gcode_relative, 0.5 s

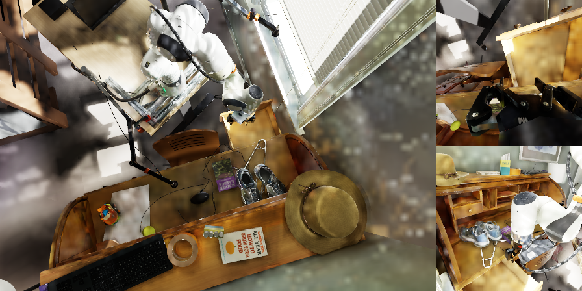R 433 82 262, -1 -21 -98, 70 69 -16, 83. Camera 615 -272 1642, -13 13 -98, 72 69 0

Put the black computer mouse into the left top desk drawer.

G91 G1 X31.6 Y-60.7 Z16.7 A5.7 B-1.7 C-10.0 S83.7
